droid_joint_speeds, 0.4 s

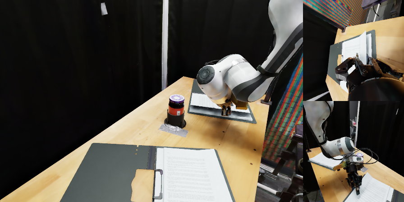R joints 9 32 -4 -121 -52 121 34, 485 -110 44, -18 -72 -67, -27 69 -67, 32. Camera 358 661 474, 55 -67 -50, -77 -63 -1

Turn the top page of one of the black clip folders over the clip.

[0.00, 0.00, 0.00, 0.00, 0.01, 0.00, -0.01, 0.00]
